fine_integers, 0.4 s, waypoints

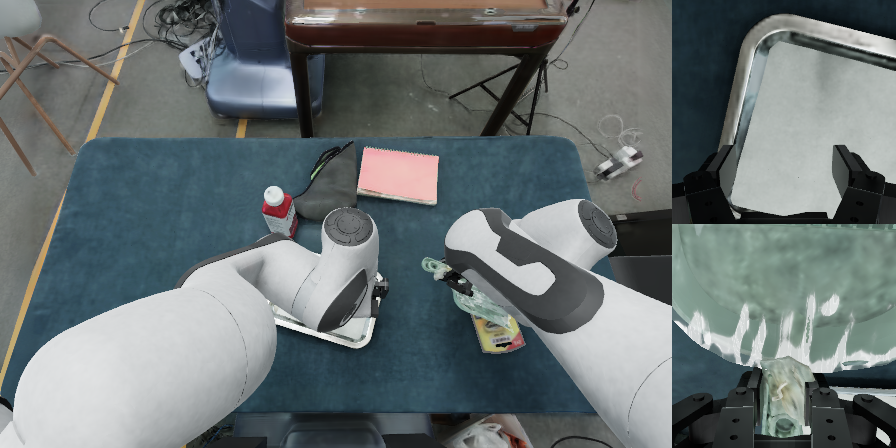R 445 -277 131, 9 31 -95, -97 26 -1, 22. L 401 -86 74, -11 -8 -99, 5 100 -8, 60. Camera 244 -38 860, 39 -1 -92, -2 -100 0
44521,-27694,13126,-17472,22721,2814,2208,40111,-8634,7432,-864,-30322,1192,5989

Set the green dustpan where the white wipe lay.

44508,-27691,13122,-17467,22724,2798,2,40703,-5667,9570,5209,-27456,3586,5996
